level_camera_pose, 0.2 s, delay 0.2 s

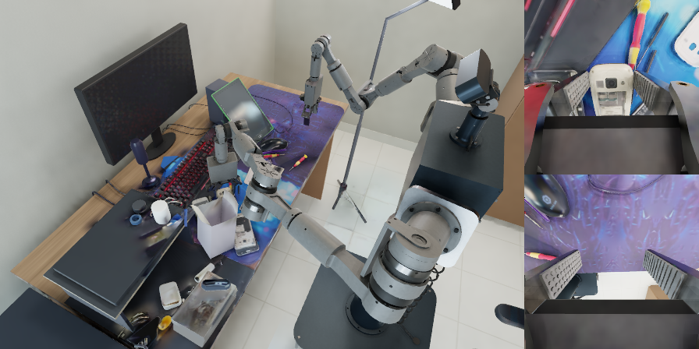R 212 908 1213, 3 100 3, 46 -4 89, 81. L -140 979 851, -5 99 13, 95 0 31, 61. Camera 1010, 0 72 69, 100 0 0
R553727553503600503546496589081 L465745463495599513595500531061

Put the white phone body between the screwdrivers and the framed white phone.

L465747462496599512595501530055
